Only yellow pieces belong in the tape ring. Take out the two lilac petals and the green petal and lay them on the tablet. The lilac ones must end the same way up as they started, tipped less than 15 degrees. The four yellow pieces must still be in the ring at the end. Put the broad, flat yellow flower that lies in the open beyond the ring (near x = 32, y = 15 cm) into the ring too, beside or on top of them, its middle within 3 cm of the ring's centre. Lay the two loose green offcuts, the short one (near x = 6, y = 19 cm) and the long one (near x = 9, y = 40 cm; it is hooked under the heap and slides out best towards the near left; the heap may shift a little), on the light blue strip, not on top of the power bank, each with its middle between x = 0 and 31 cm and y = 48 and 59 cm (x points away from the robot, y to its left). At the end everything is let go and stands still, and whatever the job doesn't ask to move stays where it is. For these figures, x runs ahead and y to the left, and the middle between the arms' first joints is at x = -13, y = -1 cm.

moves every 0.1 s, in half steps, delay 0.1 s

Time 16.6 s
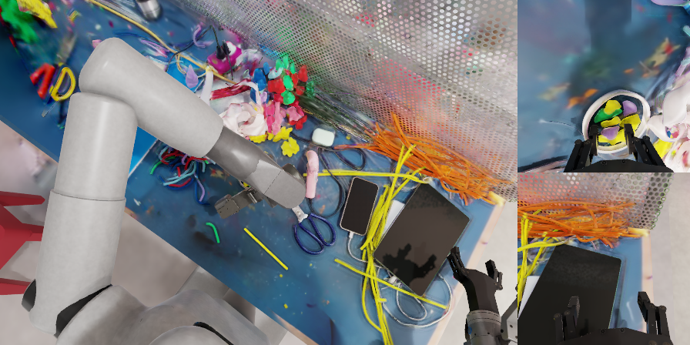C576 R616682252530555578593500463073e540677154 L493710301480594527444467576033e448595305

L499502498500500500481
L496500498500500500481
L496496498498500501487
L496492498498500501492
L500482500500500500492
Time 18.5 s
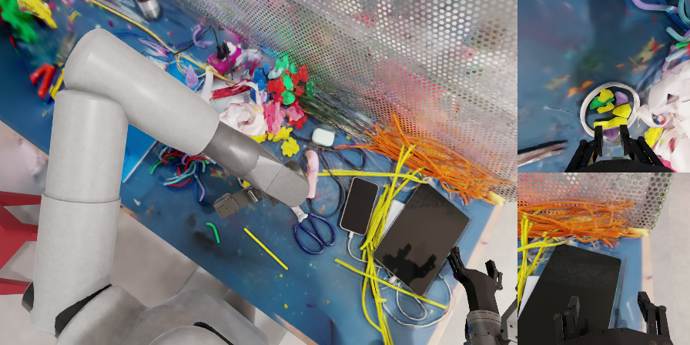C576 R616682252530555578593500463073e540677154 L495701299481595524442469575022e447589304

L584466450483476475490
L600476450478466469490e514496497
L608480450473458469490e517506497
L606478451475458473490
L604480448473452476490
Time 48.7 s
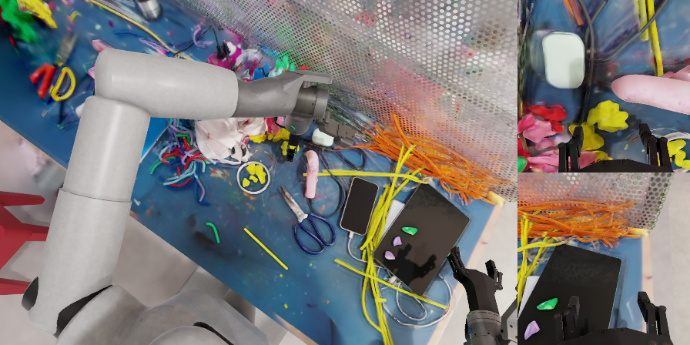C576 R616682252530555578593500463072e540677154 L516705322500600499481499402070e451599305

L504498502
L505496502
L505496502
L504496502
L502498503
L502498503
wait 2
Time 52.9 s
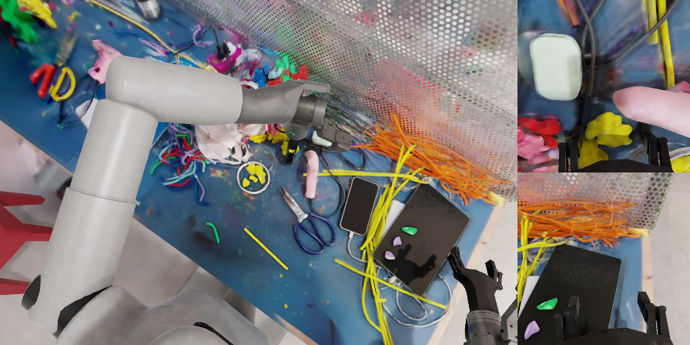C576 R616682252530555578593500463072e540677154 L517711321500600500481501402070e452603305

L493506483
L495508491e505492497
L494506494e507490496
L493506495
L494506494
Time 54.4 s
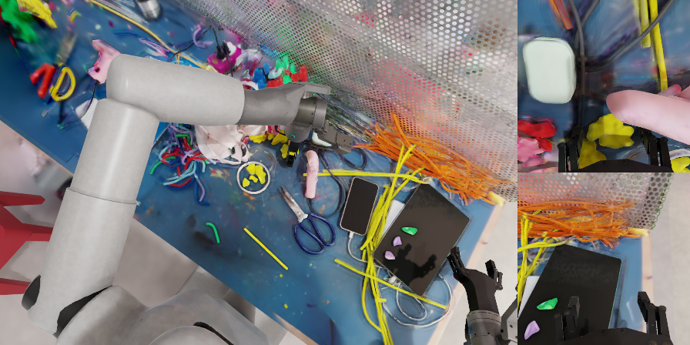C576 R616682252530555578593500463072e540677154 L518711321501600500481500402071e453602305

L498506504
L497504502
L496504500
L496504500
L496504500
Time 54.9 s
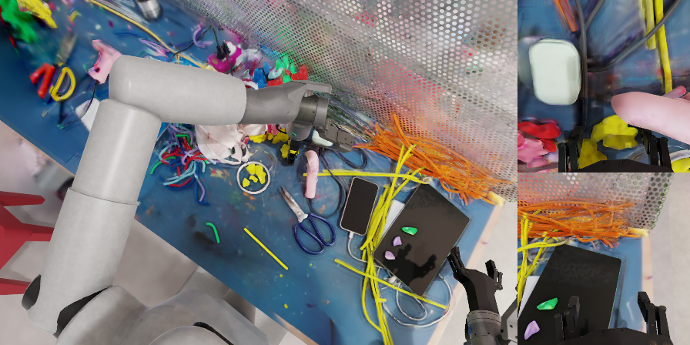C576 R616682252530555578593500463072e540677154 L518711321501600500481500402071e454601305

L496504500
L496504500
L495482498498510501500
L494460497497520499500
L495464496494544494500
L496480498492564491500
L489494497491570492500e466504510
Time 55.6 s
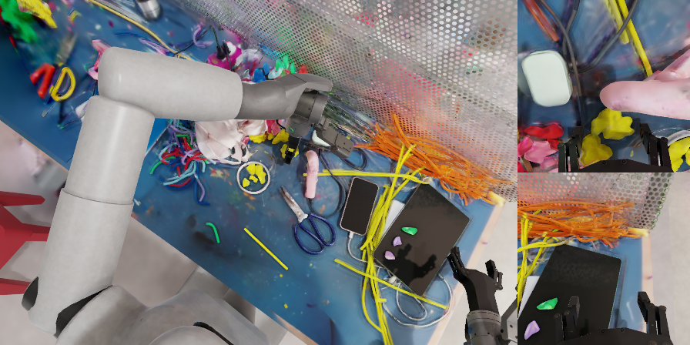C576 R616682252530555578593500463072e540677154 L518707320503600495451497413071e452597305

L491494496491570489500e460520514
L494498490487566485500
L496496489489566485500
L495498498495536491500
L495498503499508498500e484512504
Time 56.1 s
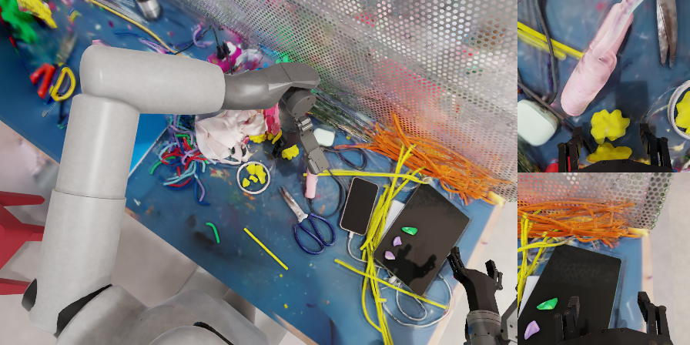C576 R616682252530555578593500463072e540677154 L516706319508598485412500452071e446599306

L498498504e489512504
hold
hold
hold
L499498503
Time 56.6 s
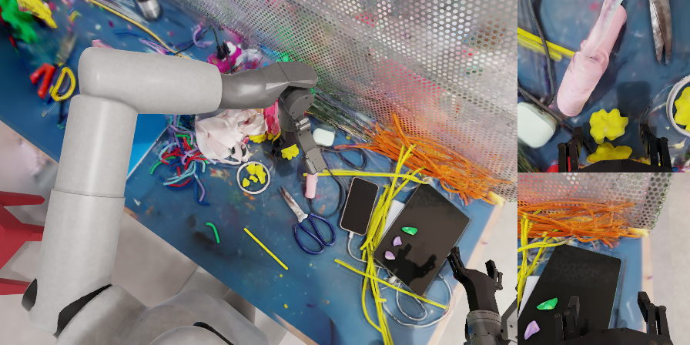C576 R616682252530555578593500463072e540677154 L516706319508598485412500452071e445600307

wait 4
L500510500
L500522500
L499528498
L500528496e498526504
L501520497e495524503
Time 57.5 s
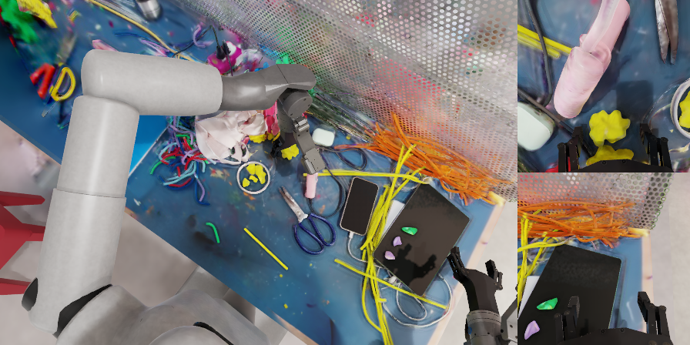C576 R616682252530555578593500463072e540677154 L516709320508599485412500452071e445602307

L500514496
L500506500
L500504500
hold
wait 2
L500502500499500498464
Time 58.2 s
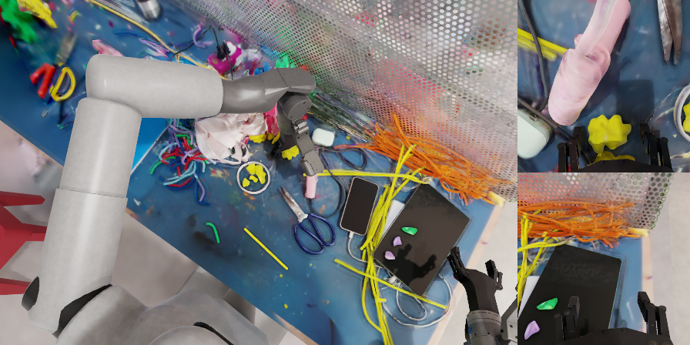C576 R616682252530555578593500463072e540677154 L516712319508599485412500452071e445605307

L500502500500500500464
L500502500500500500474
L500502500500500500489
L500502500500500500489
L499502498500500500489
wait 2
L499492498
L499482498
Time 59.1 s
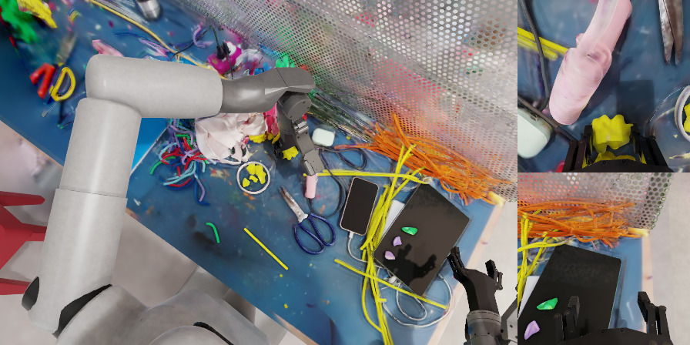C576 R616682252530555578593500463072e540677154 L516711319508598485412500452046e444604307

L500464500
L501452502
L503466501
L503484501
L499496498
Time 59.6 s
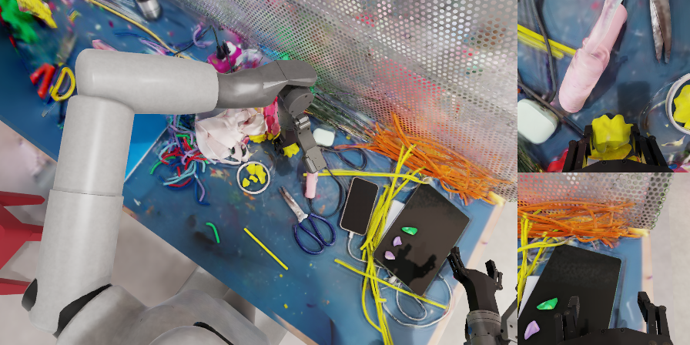C576 R616682252530555578593500463072e540677154 L516705319508599485412500452046e443601307

L500496500
L500496500
L502496499
L502496499
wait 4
L472498479501492502490
L444496458503484501490
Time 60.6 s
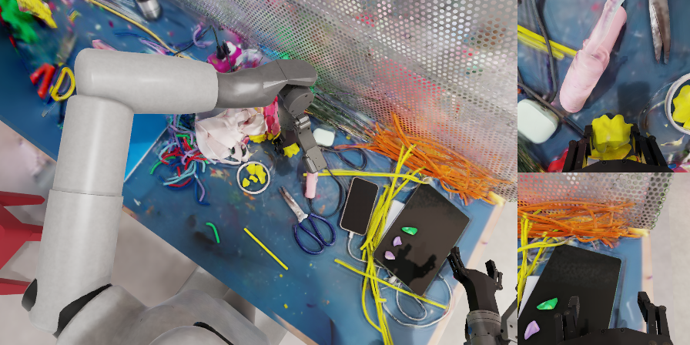C576 R616682252530555578593500463072e540677154 L515704319508599485413500451046e441601307

L424496444501480502490
L423496440501478502490
L423496440501478502490e408508492
L422496439501480502490e406518489
L446516453500486500490
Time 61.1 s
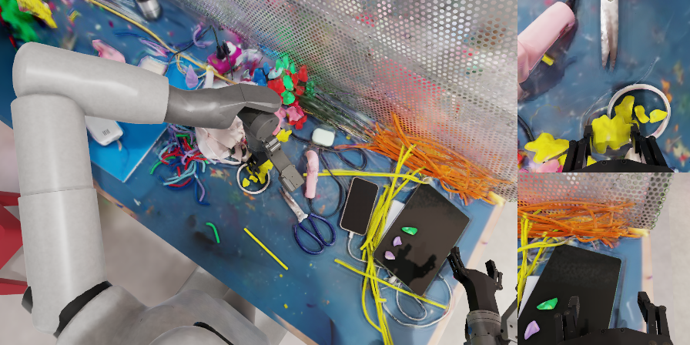C576 R616682252530555578593500463072e540677154 L495703305509599490426500433046e422599306

L469536469500492500490
L485528486
L492512493
hold
hold
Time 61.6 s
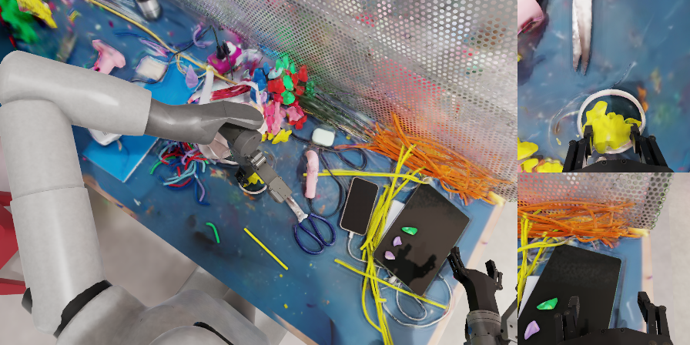C576 R616682252530555578593500463072e540677154 L491707301510599490428500431046e416602305

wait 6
L500500500500500500514
L500500500500500500514
L500498500500500500511
L500496500
L499468489499504498500
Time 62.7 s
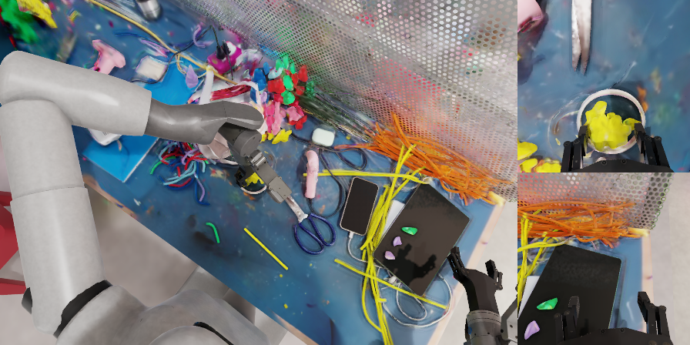C576 R616682252530555578593500463072e540677154 L491707301510599490428500430058e414602305

L496438481497506499500
L474450446490518494500
L449476414482528489500
L426498390478532490500e402534461
L426500390479534487500e402544452
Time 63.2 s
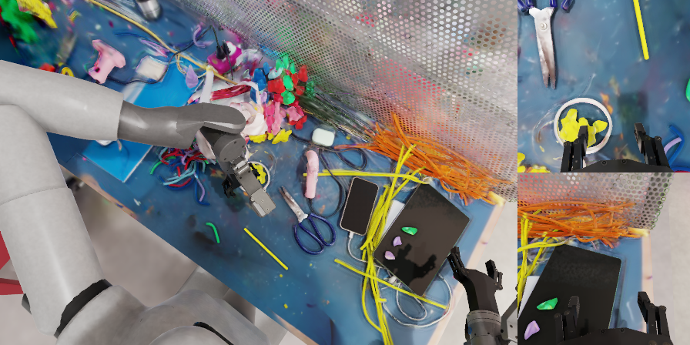C576 R616682252530555578593500463072e540677154 L482700286512597478417498445058e402602299

L430506388478532485500
L430508393479530487500
L446528418486518492500
L465544446493508495500
L481530471
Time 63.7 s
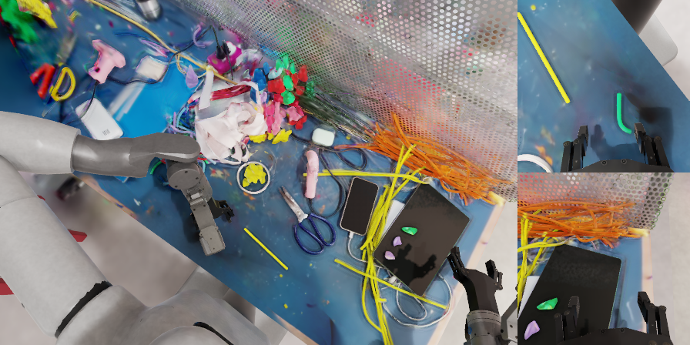C576 R616682252530555578593500463072e540677154 L468704266515592464407501463058e385609290

L491510484
L500500496
L501498497
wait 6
L502510496500500500460
L503520494500500500460
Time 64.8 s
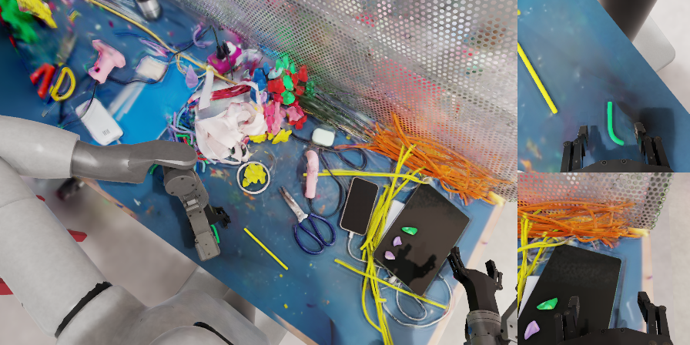C576 R616682252530555578593500463072e540677154 L467707263516591462407501464047e385610289

L499526494499500503468
L498526497499500503487
L499520498e504518502
L497516499e496520498
L497510499
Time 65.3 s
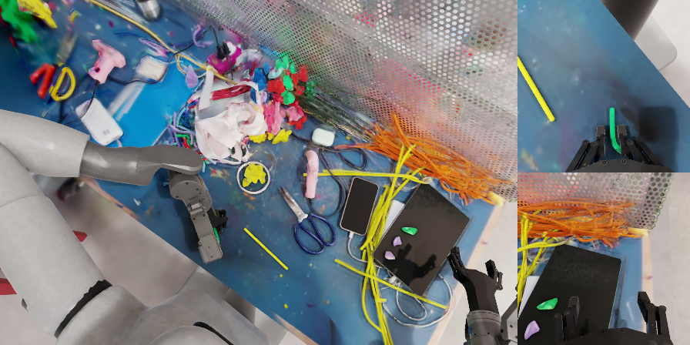C576 R616682252530555578593500463072e540677154 L468711262515591462406500465016e387611292

L497506502
L498504504
L498504504
L499504503
L499504503
L499504503
L499504503
L499504503503498501485
L499504503503498501485
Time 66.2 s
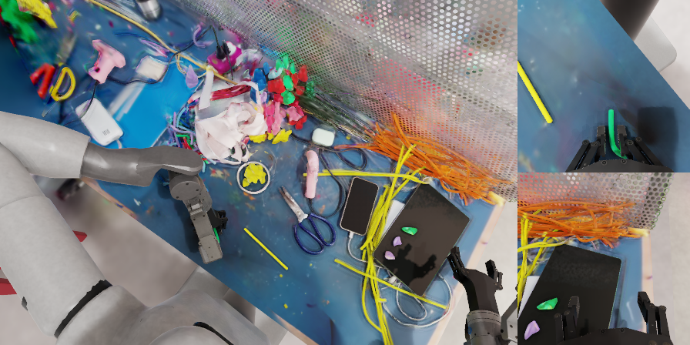C576 R616682252530555578593500463072e540677154 L467712262515591462407500464008e387612291

L497502499500500500493
hold
L497472502
L495444503
L506456506
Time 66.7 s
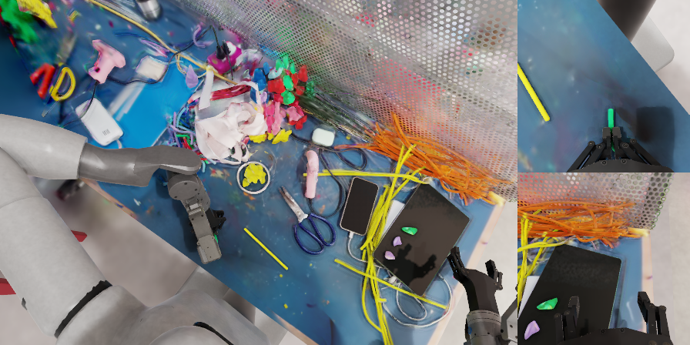C576 R616682252530555578593500463072e540677154 L466707262514591461407499464003e386612290

L507484505
L502496503
hold
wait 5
L481486523502480508498
L460474543506460515498
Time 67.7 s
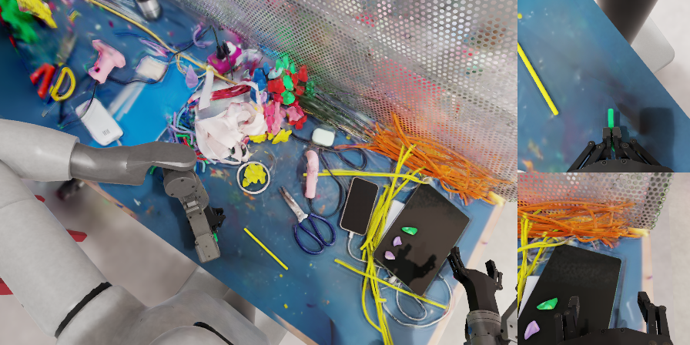C576 R616682252530555578593500463072e540677154 L465704264514592463409498460003e381612284

L445468573510444517498
L435468588510438517498
L429476607509436516498
L426486618510438513498
L422490622509438511498
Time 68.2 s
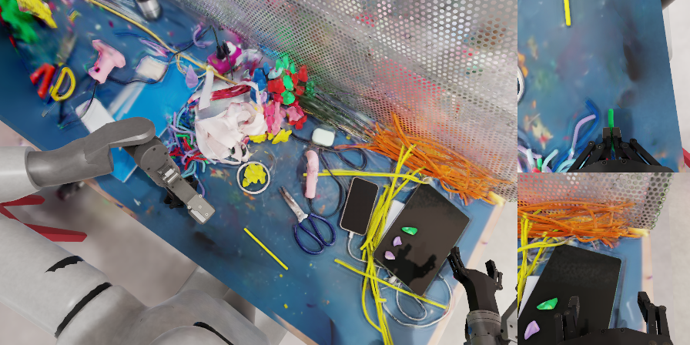C576 R616682252530555578593500463072e540677154 L448698286515596478442491419003e369614269

L419490620508438509498e485484469
L421492621509438508498e492476486
L416500619508440509498
L425508619506442506498
L429514623507442505498
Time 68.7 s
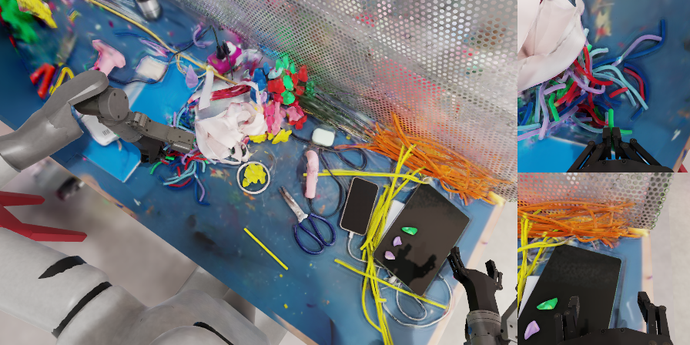C576 R616682252530555578593500463072e540677154 L431696313516598492486494401003e367612264

L440522621506446503498
L444528619505448502498
L447534613505452502498
L448538608505456502498
L465546573503472501498
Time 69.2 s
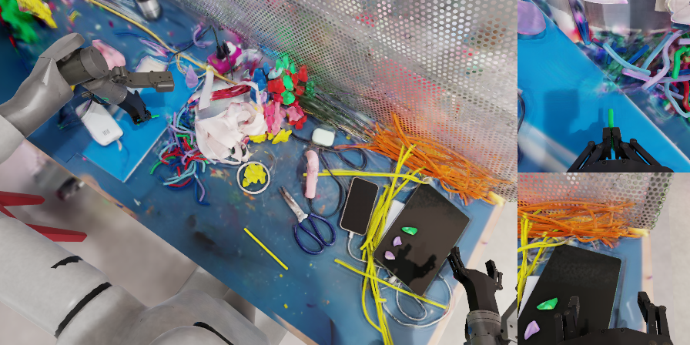C576 R616682252530555578593500463072e540677154 L417703345517598506536499407003e372612273

L477554541501488502498
L489538513
L492516502
hold
hold
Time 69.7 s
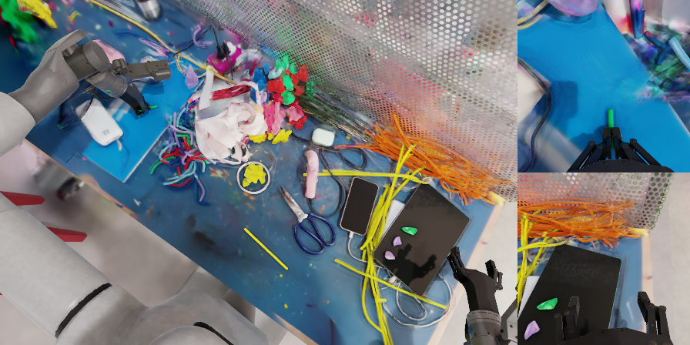C576 R616682252530555578593500463072e540677154 L414710350516598507540500409003e375612279

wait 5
L499500498500500500519
L499500498500500500519
L500498500500500500515
L500496500
L502466487498496501500
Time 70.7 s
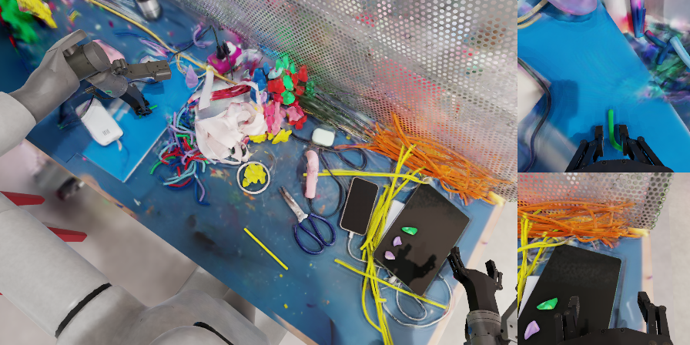C576 R616682252530555578593500463072e540677154 L414710350516599507540500408021e374612277

L503438477498494501500
L517442440497482502500
L524460401494472506500
L529476378493468508500
L530484379493468508500
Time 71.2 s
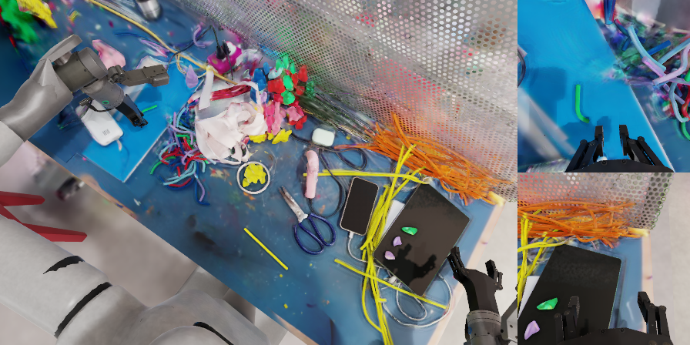C576 R616682252530555578593500463072e540677154 L417700331510599505558498419021e369612269

L520504378491466512500
L515520368490458519500e498438488
L513544377489462518500e503458501
L510562393491470517500e509474516
L499550422492480514500e509484516
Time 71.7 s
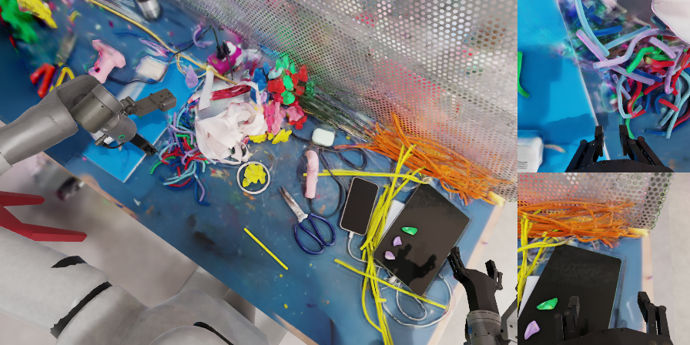C576 R616682252530555578593500463072e540677154 L423705312503600503576499435021e368604265

L497526458493494508500
L501504493
L503498501
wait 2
L502512496499498498495
L502526495499494498495
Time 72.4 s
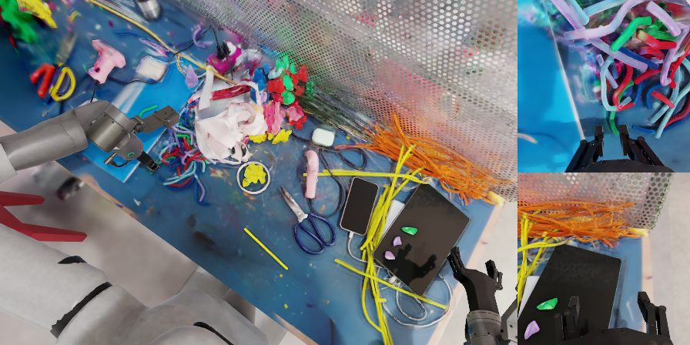C576 R616682252530555578593500463072e540677154 L422708307500600500578500437020e369603267

L499528494
L496522498
L498512501
L500506500
hold
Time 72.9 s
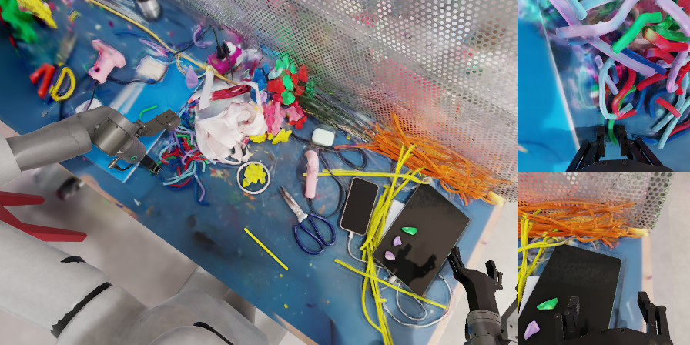C576 R616682252530555578593500463072e540677154 L422712306500600500579500439016e369604268

hold
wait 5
L498504501501500502485
L498504501501500502485
L500502500500500500492
hold
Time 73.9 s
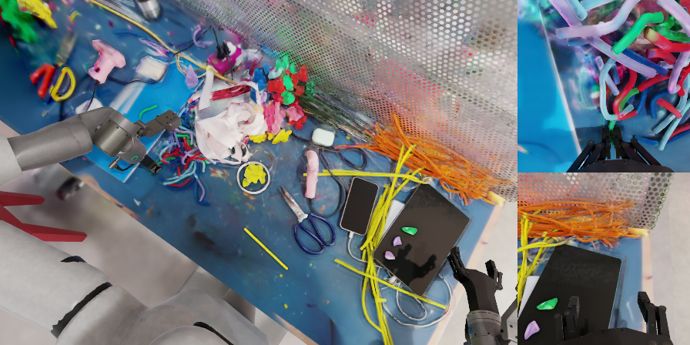C576 R616682252530555578593500463072e540677154 L422713306500600500579500439005e369603268

L486500496
L474498494
L462496489
L460494486
L458492483
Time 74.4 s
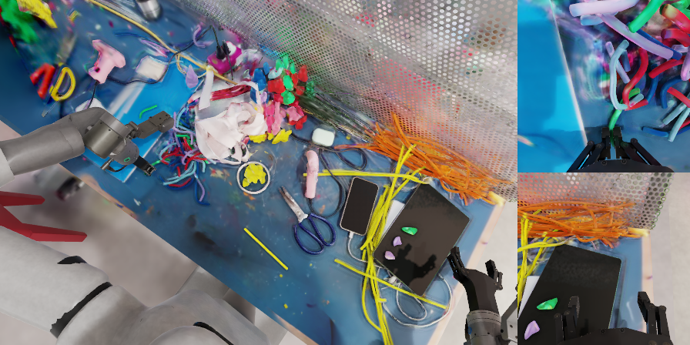C576 R616682252530555578593500463072e540677154 L416712305500600500579500438005e368600264

L457488481e496460468
L461470492e498456469
L464450505
L480464509
L494486506
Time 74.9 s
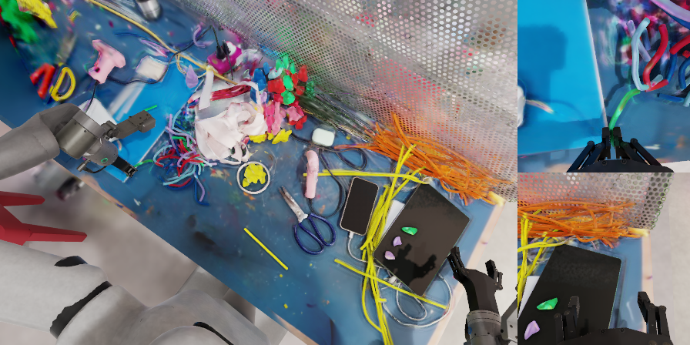C576 R616682252530555578593500463072e540677154 L408706303500600500579500439005e367594257

hold
hold
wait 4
L499492531502498499496
L495484560
L499486592505498497496
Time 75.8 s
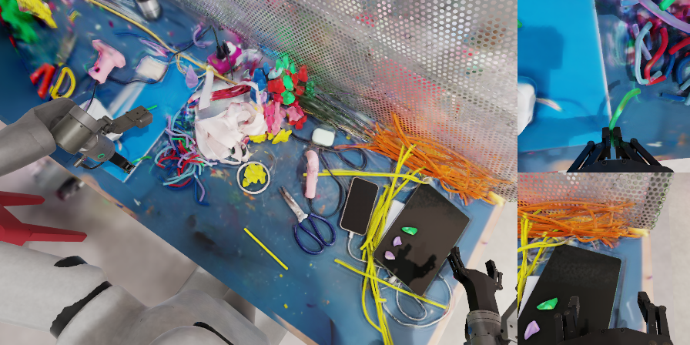C576 R616682252530555578593500463072e540677154 L407704309500600500579500439005e367595259

L506492604507496496496e516520553
L513508601505496497496e522528563
L515526591503498498496
L512542558
L504548532
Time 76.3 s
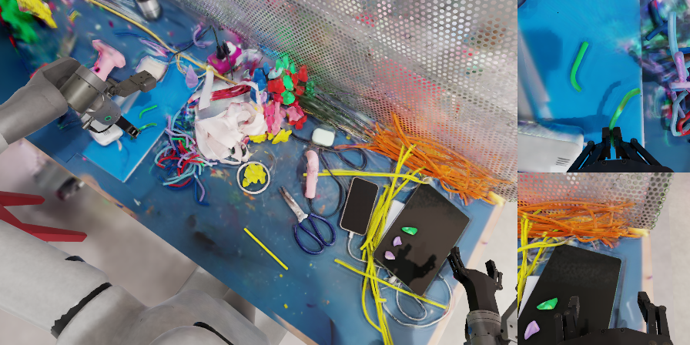C576 R616682252530555578593500463072e540677154 L410706330503600504580501441005e370601269

L499532510
L498514501
L500504500
L500504500
L499504498
hold
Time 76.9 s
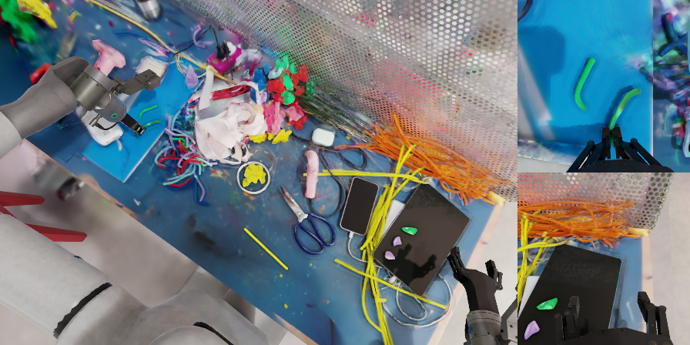C576 R616682252530555578593500463072e540677154 L410710332503600504581500441005e372604273

hold
hold
hold
L500500500500500500518
L500500500500500500518
L500498500500500500515
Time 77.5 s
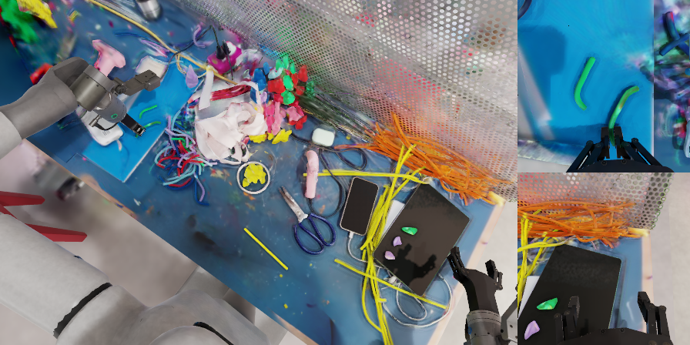C576 R616682252530555578593500463072e540677154 L410710332503600504581500441018e372604273

L500496500
L498472497
L496446493
L493424492
L491416489
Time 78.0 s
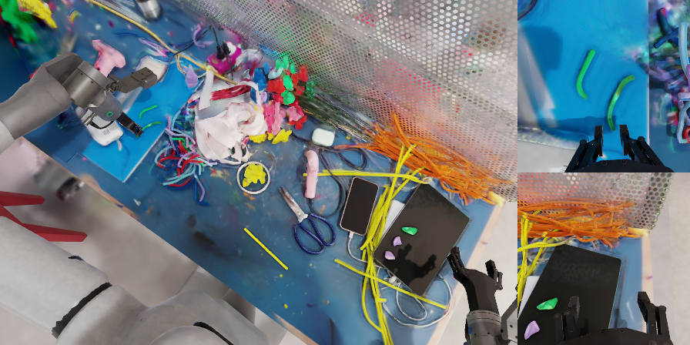C576 R616682252530555578593500463072e540677154 L409702330502600503581500441022e371600270

L490420490e495444466
L490430490e502440471
L491462492
L495488496
hold
